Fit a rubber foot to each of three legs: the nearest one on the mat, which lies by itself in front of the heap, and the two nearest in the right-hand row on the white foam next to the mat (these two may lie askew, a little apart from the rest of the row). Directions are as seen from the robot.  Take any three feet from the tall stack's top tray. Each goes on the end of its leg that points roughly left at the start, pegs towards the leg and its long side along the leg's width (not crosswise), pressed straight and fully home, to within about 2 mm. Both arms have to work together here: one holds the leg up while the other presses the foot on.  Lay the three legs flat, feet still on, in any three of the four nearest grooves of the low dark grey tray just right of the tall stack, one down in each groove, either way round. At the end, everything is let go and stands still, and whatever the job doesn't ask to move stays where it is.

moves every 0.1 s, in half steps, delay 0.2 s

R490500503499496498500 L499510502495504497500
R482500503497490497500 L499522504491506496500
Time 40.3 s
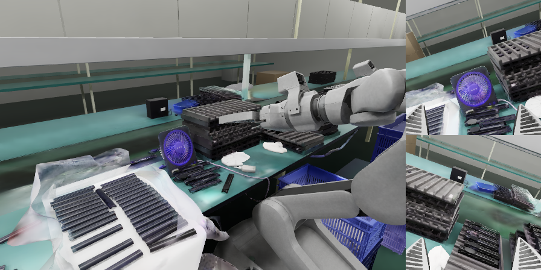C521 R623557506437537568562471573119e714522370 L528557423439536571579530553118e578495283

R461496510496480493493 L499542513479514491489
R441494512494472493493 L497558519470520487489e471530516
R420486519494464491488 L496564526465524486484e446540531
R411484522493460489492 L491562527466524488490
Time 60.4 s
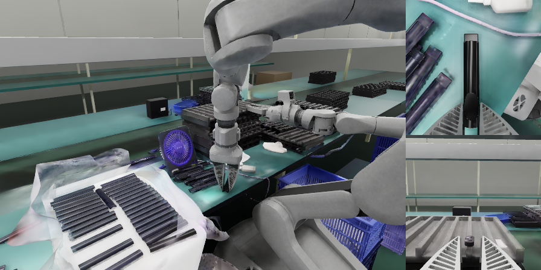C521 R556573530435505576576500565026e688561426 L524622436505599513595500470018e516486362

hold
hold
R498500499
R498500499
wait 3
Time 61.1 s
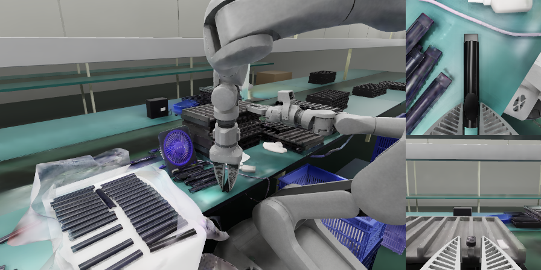C521 R555573530434504575575500566026e688561426 L524622436505599513595500470018e516486362

hold
hold
R500500500500500500482
R500500500500500500482
R502500501500500500493
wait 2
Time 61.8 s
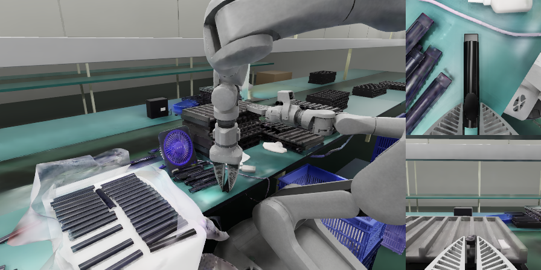C521 R555573529434504575575500566012e688561426 L524622436505599513595500470018e516486362

hold
R502498501500500500504
hold
hold
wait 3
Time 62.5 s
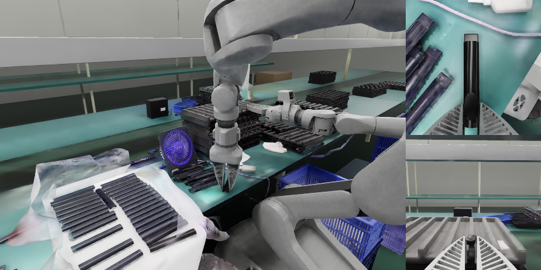C521 R555573530434504575575500566012e688561426 L524622436505599513595500470018e516486361

R503490495500500500490 L500488500
R506480492 L500474500
R505472480493496506490 L502440514502500499500
R503470466486492510490 L503414526506500498500
R495474450475484517490 L507402556512500497500
R491482442469480523490 L512402577517498493500
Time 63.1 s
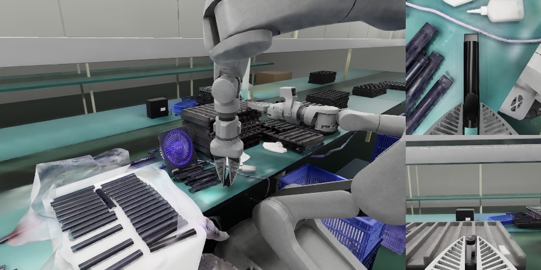C521 R556568527433505574574505567012e690561425 L525614438506599514595499469018e516483360

R489488437467480525490 L514404591519500493500
R489490435465478526490 L516406593519500493500
R489484437465478526490 L515404597521500492500
R489484437465478526490 L511404596521498492500
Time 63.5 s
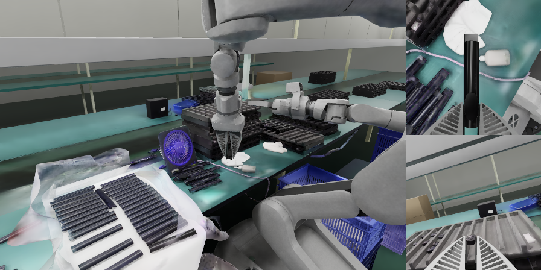C521 R554565515422508562561531573012e696560421 L528595453510596525595498469018e516477360

R487490435465476526490e511492472 L513404596519498493500
R487492435465476524490e507494473 L513404596519498493500
R486492433463478524490 L513404596521500492500
R486490433464478526490 L513404596521500492500
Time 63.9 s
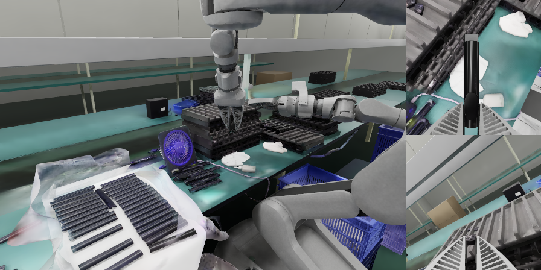C521 R551562502411506545540559570012e699558417 L532575471516591538595496469018e516472363

R482492439465478524490 L513412588519498493500
R477498444466478521490 L510422578515498494500
R460496457472482520490 L504446555511498495500
R442496470477486516490 L504464538507500496500
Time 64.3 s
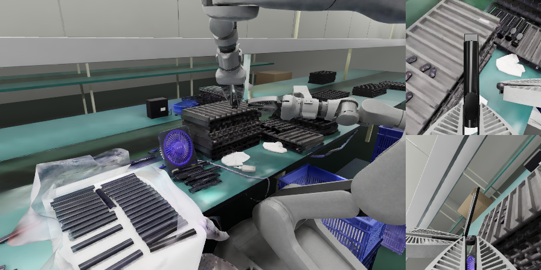C521 R547559489404498529516581556012e699558415 L535558489520584550595495469018e517469367

R432494487488492509490 L501484518e502484508
R429494506 L496492509e503484503
R453488519 L493490506
R478484525 L493494504
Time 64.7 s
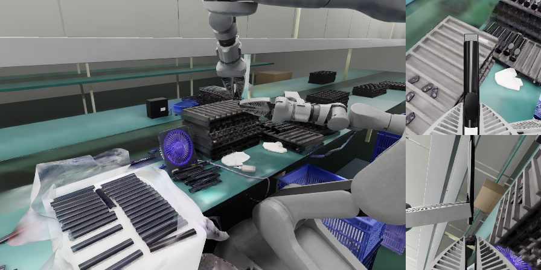C521 R537559484403493522504589545012e692560416 L537552495522582553595494468018e517466370

R491492515 L492498502
R495498505 L494500502
R497502503 L496500501
hold
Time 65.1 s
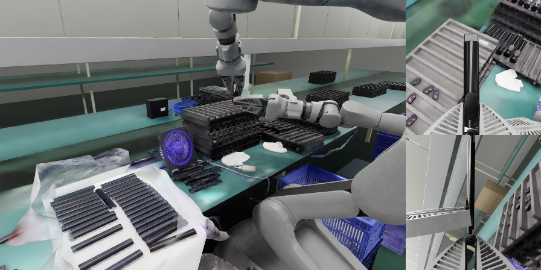C521 R533557486403492522503589546012e687561419 L536551495522582553595495469018e517465370

hold
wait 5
R499500496498502499490
R500500494
R500496494
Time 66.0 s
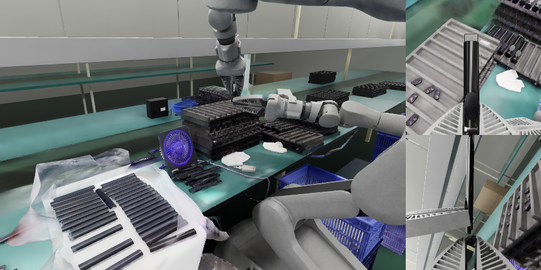C521 R532557487403493522504589546012e686561420 L536551495522582553595495469018e517465370

R501498496
R501498498
R502498499
R502496501
R503496503
R504496507
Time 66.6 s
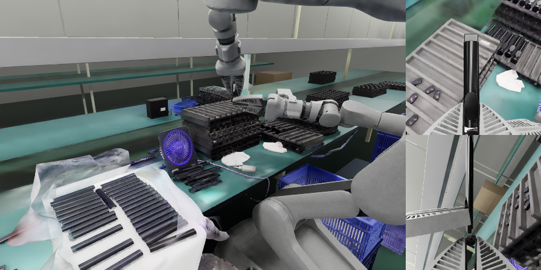C521 R532557487403494523505589545012e686561419 L536551495522582553595495469018e517465370

R504496509
R503494510
R503492512
R504492514
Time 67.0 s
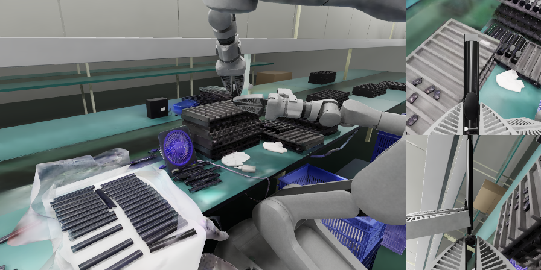C521 R533557487403494523505589544012e686561419 L536551495522582553595495469018e517465370

R504490515
R504492515
R504492514
R503494510
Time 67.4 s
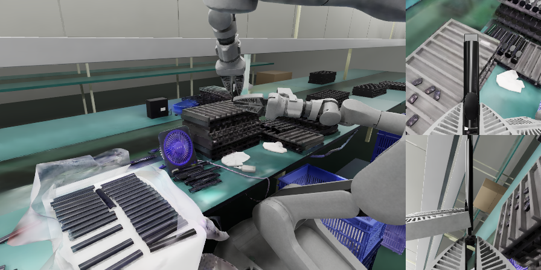C521 R533556488403494522504590544011e686561420 L536551495522582554595495469018e517465370

R503494510
R503494510
R503494510
R502496508
R501498504
R501498504
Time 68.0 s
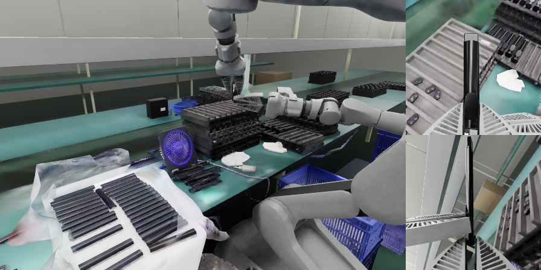C521 R533556489403494522505589545011e686561420 L536551495522582553595495469018e517465370

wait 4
R501500502
R500500500
R499500498
R499502496
R499502496
R499502496
R499502496
R499502496
R499502496
R499502496
R499502496
R499502496
R499502496
R499502496
R499502496
R499502496
R499502496
R499502496
R499502496
R499502496500502500514
R499502498
R499502498498500501512
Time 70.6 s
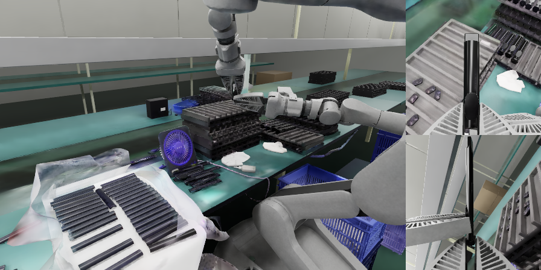C521 R533556489403494523505589545012e686561420 L536551495522582554595495469018e517465370

R500504494
R513506486
R528510480
R552520455505494495505
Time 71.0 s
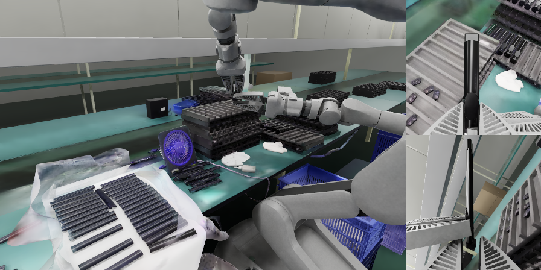C521 R533555489403493524505589544023e686561420 L536551495522582553595494469018e517465370

R570530438511492489505 Le502486499
R582544410519484478512 Le502486501
R585552393522478473510 L496486509
R590556385525476471515e610454485 L510500506501502502500
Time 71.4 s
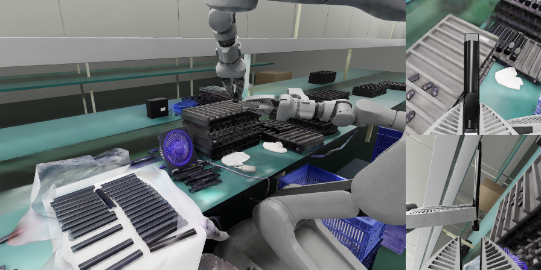C521 R544558481402497520507586550029e699558416 L536553494522582553595494469018e517465370

R592558385525476471511e605446483 L521516503497504503500
R584552389522478473513 L557532505492512508500
R578550397520478474509 L585546508489520511500
R557536425514484482507 L611558512487526512500
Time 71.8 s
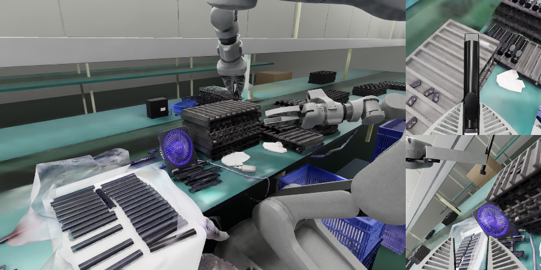C521 R561567461401513506514574566046e719550414 L538552497521583552595497468018e518464373

R539526450509490487500 L620564514485528514500
R519514476504496493500 L622566515486528516500
R508508490 L621564518486528516500
R503506495 L620566516484528517500
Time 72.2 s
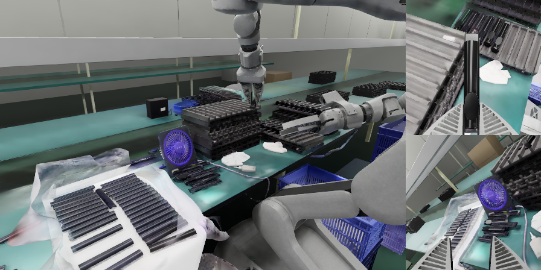C521 R571573449403523499515565574054e731542414 L559563500520588542588502453018e522465389

R503504495 L616566517484528517500e588486620
R501504496 L616564517484528517500e603484615
R501504496 L616554525488528518500
R501504498 L612556524488526518500
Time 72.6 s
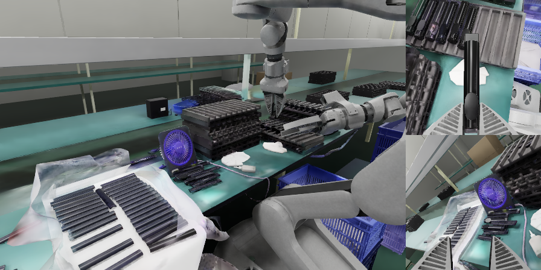C521 R571573448403524499515565574054e731541414 L582576503518594528577504437018e536465412

L608562519488526516500
L597560522491520513500
L588558526494514510500e635520549
L569556527496508507500e618526533
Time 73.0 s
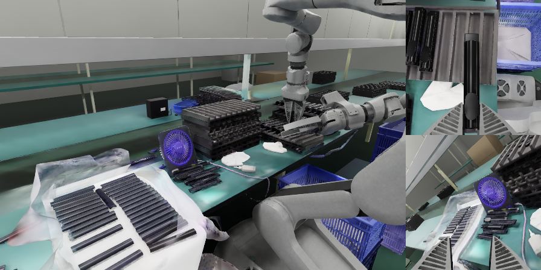C521 R571573448403524499516565574054e731541414 L602586507512597518566506425018e557466428

L558548532499506504500
L539536521
L523526515
L501514510
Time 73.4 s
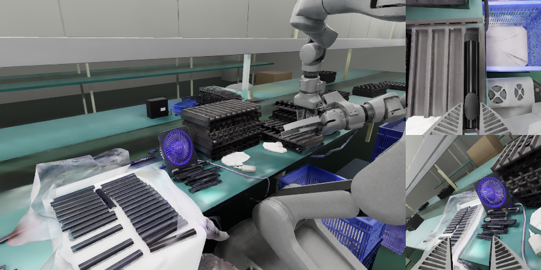C521 R571574448403525499516565574054e731541414 L619597512510598514561505421018e581472436

L491506506
L485502506
L485502506
L489498505
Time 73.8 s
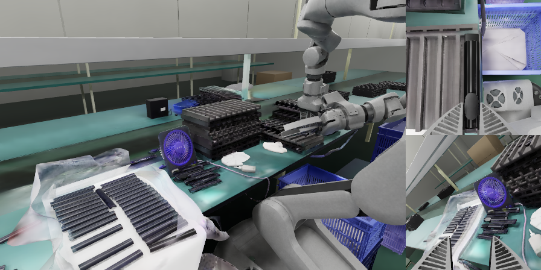C521 R571573448403524499515565574054e731541414 L622599513511598514560505420018e586474436

L493498504
L496500501
hold
hold
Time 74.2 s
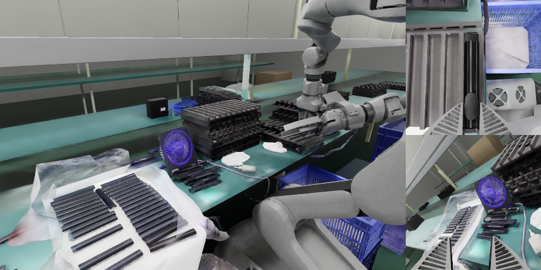C521 R571574448403525499515565574054e731541414 L620599514509599515560506420018e586474436

L498510501
L497520503501498502500
L497526503
L501530498
L503522497
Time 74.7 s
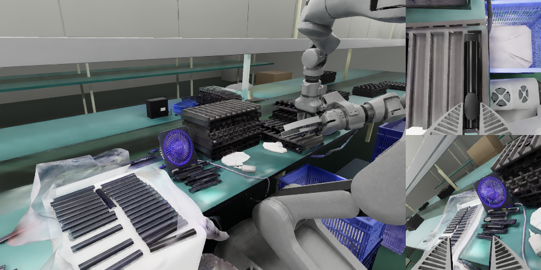C521 R571574448403525499516565574054e731541414 L619601515508598516560508421018e586476437

L506518492
L504510493
L501504498
hold
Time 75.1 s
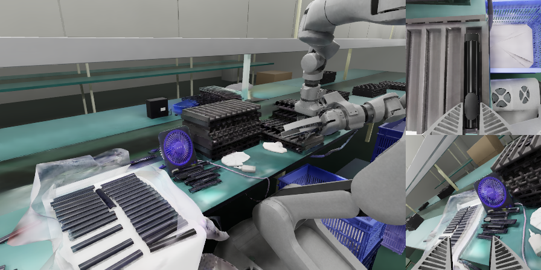C521 R571574448403525499516565574054e731541414 L619605515508598515561507421018e586480437

hold
hold
hold
hold
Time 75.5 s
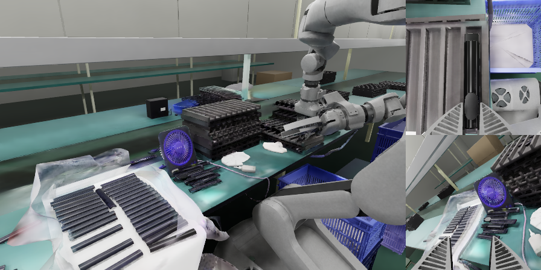C521 R571574448403525499515565574054e731541414 L619605515508599515561507421018e586480437

hold
hold
hold
L501500498
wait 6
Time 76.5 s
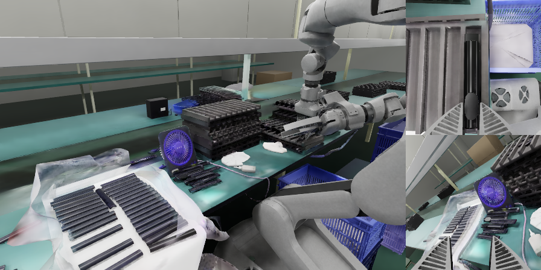C521 R571574448403525499515565574054e731541414 L619605515508599515561507421018e586480437

hold
hold
L500500500500498500514
L500500500500498500509
L500500500500500500505
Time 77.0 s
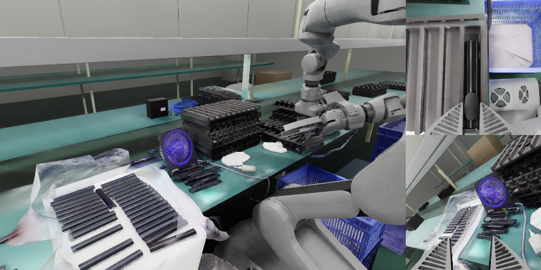C521 R571574448403525499515565574054e731541414 L620605514508599515561507421020e586480437

hold
hold
hold
hold
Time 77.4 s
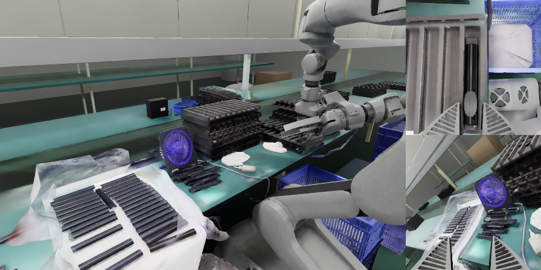C521 R571574448403525499515565574054e731541414 L620605514508599515561507421027e585480437

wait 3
L493486498
L490472494
L458460476498498499500
L430458456495498497500
L393472441493496496500
L379486433492494494500
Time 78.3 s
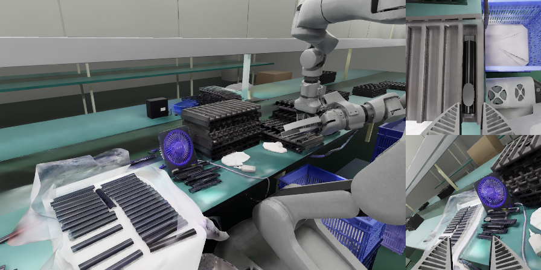C521 R571574448403525499515565574054e731541414 L616600511510599514561505421027e577477435

L371494429490494492500
L375496426489496490500
L377494427492496492500
L381494426494496493500
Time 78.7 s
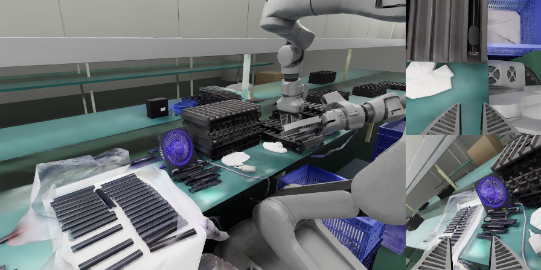C521 R571574448403525499515565574054e731541414 L594598496515599507563496422027e554472427

L384496421495498495500
L387496418495500495500
L394498414
L396500412499502498500e432496406
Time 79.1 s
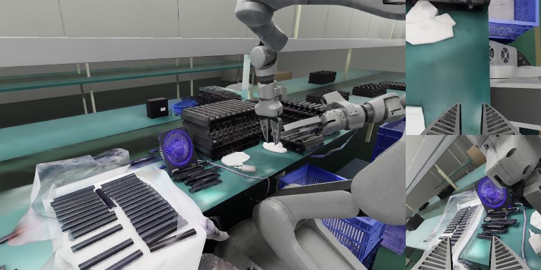C521 R571574448403525499515565574054e731541414 L574598482518598502563490423027e538467416

L401502406499502498506e438502399
L409508398497502497506
R493496512504494499500 L411508397499504498507
R488494524508490498500 L410506402502504499500
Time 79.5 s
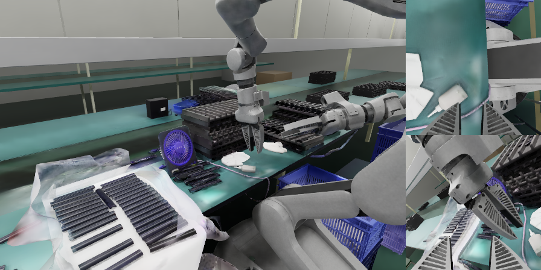C521 R571574448403525499515565574054e731542415 L551599461520598499561486422030e525465396

R472484557519478495500 L412506401502504499506
R458478577529468492500 L412504403502504499500e478512392
R449468598537462492500 L412504403502504499505e485518390
R447466605537460492500 L415510396499502498500
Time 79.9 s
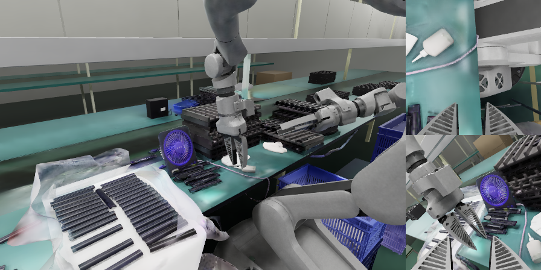C521 R568573453405528490509559580054e726546428 L532602439520598497558486419036e519464377

R449464611537462492496 L415512396500504500505
R450464608535464493500 L404508401502502501505
R451462610535468493500e394452648 L404508401502502501506
R451458612535470493500e393442628 L403508399501502502500
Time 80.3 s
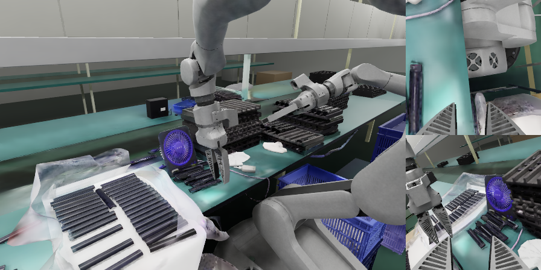C521 R559570469413539470487541590051e709547463 L516604418520598496554485417040e517467358

R448454609533468493500 L404510397500502500505
R447450611534466495500 L406512395500502500500
R440440617536466497496 L407520392503502503500
R434436617537464499500 L411528389505502503500
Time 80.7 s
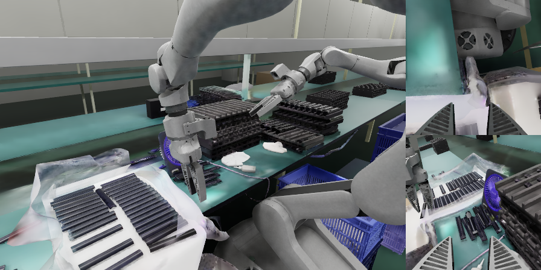C521 R552569486426553459466524591050e688537487 L497606399520598496551486415046e519470346

R421438602535466499500 L419536399507500504496
R410448584533470501500 L428542407508500506500
R382468540530482504500 L451532432505498505500
R360492504524492506500 L469522452503498503500
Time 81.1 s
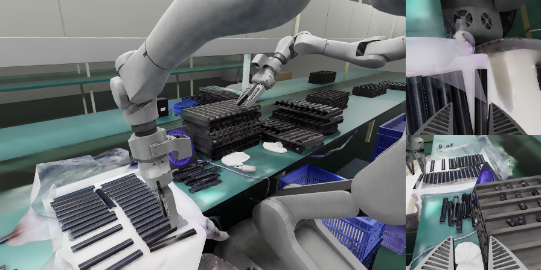C521 R542565506440567456445506583045e664521499 L481611380517599500549492413044e520474343

R368508469517500508500 L484510479
R379516458511506510500e435496466 L492504492
R420516463506506507500e463500477 L493500498e495492514
R449504478503504503500 L493500498e496490516
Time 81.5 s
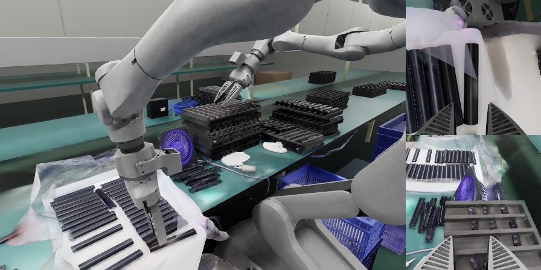C521 R517566507440571464442492581045e643514495 L476615372516599502550494413042e519477343

R475498492 L483490513
R491496498 L487492512
R497494503 L497500497
R497494503 L497500495
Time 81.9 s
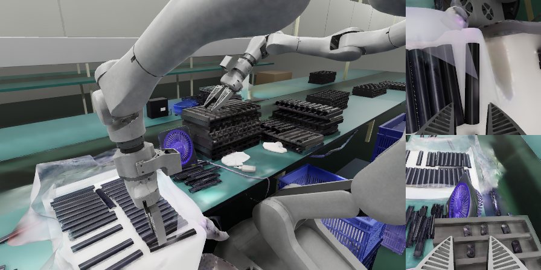C521 R509568502438571467444490582045e637515491 L476615372515599503550495413042e519476345

R497494503 L496500499
R497494503 L497498503
R498496501 L501498504
hold
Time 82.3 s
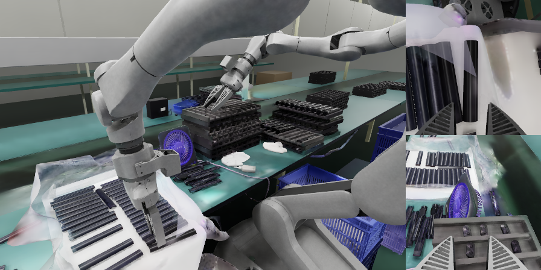C521 R509568502438571467444489582045e637514491 L475615371515599502550494414042e519476345

hold
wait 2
R500502500500500500488 L507504494506502498500
R498506501500500500488 L511506487510502497500
R498508501502500501485 L509508473510500497500
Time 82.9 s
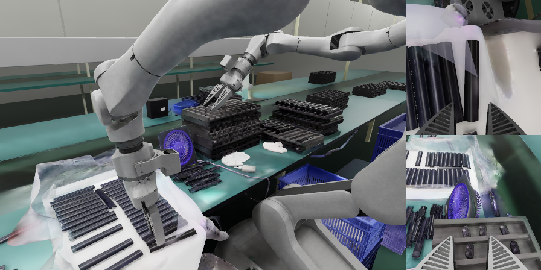C521 R508568503437571467444489582042e637514491 L475615372515599503550495413042e519476344

R498508499502500501491 L509508471508498498500
R500512494 L504506476
R501518496 L500504485e497496513
R501518496 L497502490e495494520
